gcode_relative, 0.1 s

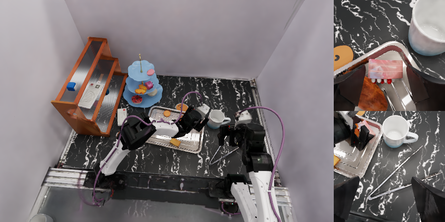R 215 -271 207, 82 18 -53, 22 -98 0, 91. L 380 -145 55, 77 -46 -44, -57 -81 -14, 76. Camera -198 8 973, 56 2 -83, 7 -100 2

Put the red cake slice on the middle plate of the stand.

T1 G91 G1 X0.0 Y0.0 Z0.0 A0.0 B0.0 C0.0 S91.2
T2 G91 G1 X-0.1 Y0.4 Z-3.0 A0.2 B0.2 C-0.1 S75.3
